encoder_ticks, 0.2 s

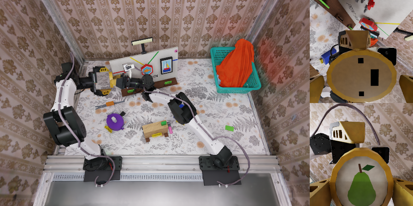R joints 43 157 123 64 -47 65, 381 251 232, -9 94 34, 70 30 -65, 66. L joints 16 94 78 -51 65 -61, 374 269 242, 44 -81 -40, 67 0 74, 92. Camera -165 4 949, 49 2 -87, 0 -100 -3
2543,3837,3448,2775,1518,2793,66,2226,3114,2931,1472,2782,1355,92

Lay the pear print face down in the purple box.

2543,3837,3448,2775,1518,2793,56,2216,3107,2910,1521,2762,1313,93
